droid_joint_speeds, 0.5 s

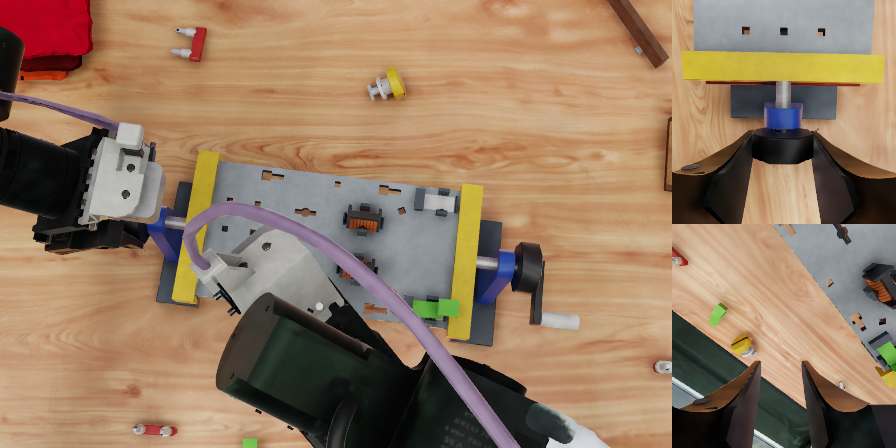R joints 63 92 80 -53 7 20, 168 8 162, 30 33 -90, 68 -74 -5, 33. L joints -5 102 77 -66 45 93, 315 184 109, -8 -70 -71, -99 12 -1, 44. Camera 148 -1 755, 24 0 -97, 0 -100 0

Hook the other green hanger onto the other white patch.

[0.16, 0.22, -0.06, 0.29, -0.18, -0.49, 0.63, 0.00, 0.00, 0.00, 0.00, 0.00, 0.00, 1.00]
